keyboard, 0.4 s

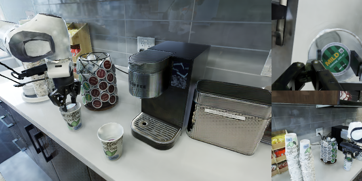R -287 356 526, -8 100 3, 44 0 90, 47. Camera 474, -1 48 88, 100 2 0

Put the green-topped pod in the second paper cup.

> z13
